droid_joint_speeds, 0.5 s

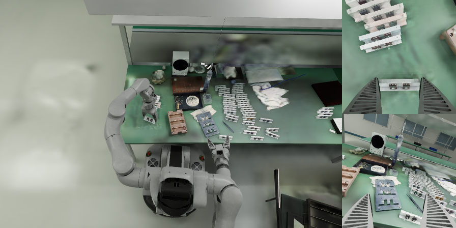R joints -154 7 5 -166 -20 -23 17, 365 -262 179, 93 -1 -37, 11 -95 30, 119. L joints -6 32 105 -59 -130 77 31, 544 218 40, -2 1 -100, -34 -94 -1, 94. Camera -188 24 1378, 51 2 -86, 8 -100 2

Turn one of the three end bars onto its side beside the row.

[0.00, 0.00, 0.00, 0.00, 0.00, 0.00, 0.00, 0.01, -0.07, -0.16, 0.22, 0.16, 0.15, -0.06, -0.35, 0.24]
